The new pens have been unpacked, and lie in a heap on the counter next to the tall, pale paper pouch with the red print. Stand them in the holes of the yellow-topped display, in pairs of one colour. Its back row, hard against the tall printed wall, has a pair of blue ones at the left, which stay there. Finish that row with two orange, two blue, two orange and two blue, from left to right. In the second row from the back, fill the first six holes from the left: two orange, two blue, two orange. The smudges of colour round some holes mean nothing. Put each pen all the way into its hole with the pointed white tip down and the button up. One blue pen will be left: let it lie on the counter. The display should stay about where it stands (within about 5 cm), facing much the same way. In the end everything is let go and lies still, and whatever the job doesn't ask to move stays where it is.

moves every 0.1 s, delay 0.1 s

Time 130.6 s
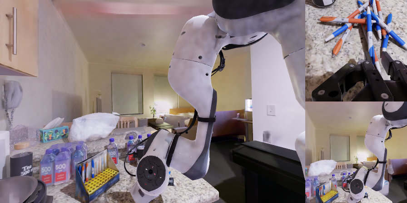C500 R507594383508561579599500490024e552452305

R499512508
R499510508
R500509508
R500508508
R501507507
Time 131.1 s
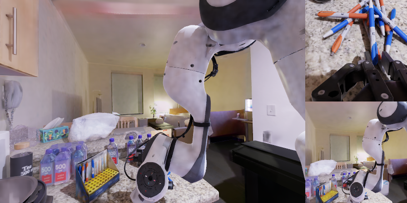C500 R507599385508561579599500490024e547455308

R501507507
R501505506
R501505505
R501505505
R501505505
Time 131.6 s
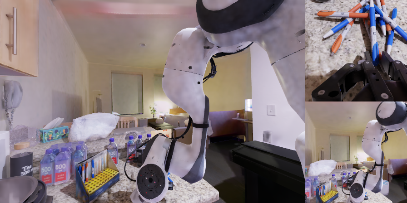C500 R506600385508561579600500490024e546456309

R501505505
R501505505
R502505504
R502505503
R502505502
R502505501
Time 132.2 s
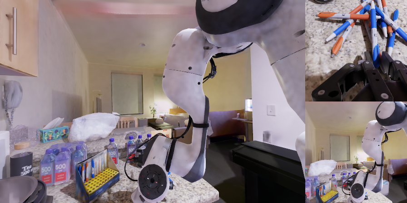C500 R506600386507560580600500491024e546456309

R502505500
R502505500
R501505500
R501505500
R501505499
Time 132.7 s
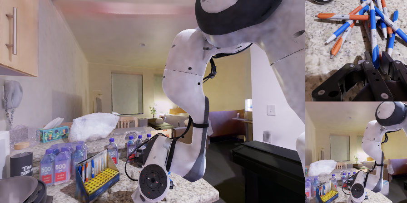C500 R507600387507560580600500492024e546456309

R500504498
R500504497
R500504497
R499506497
R499508496
R499508496
R499508496
R499508496
R499507496
R499507496
R499507496
R499507496
R499507496
R499507496
R499507496
R499507496
R499507496
R499507496
R499507496498500500476
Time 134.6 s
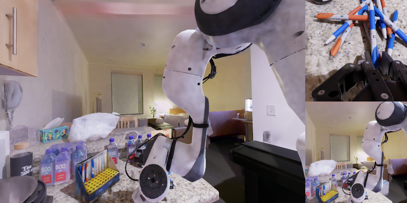C500 R507600387507560580600500491024e546456310

R499506496498500500476
R499501495498500500479
R500500500500500500487
R500500500500500500488
R500500500500500500488
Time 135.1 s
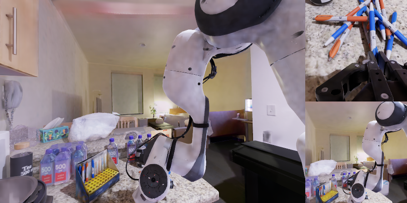C500 R507600388507560580600500491012e547456310

R500500500500500500489
R500499500
R500497500
R500493499
R500489499
R500479498
R500469496500500500490
R495453493499501503490
R491438489498503507490
R486431485496506513490
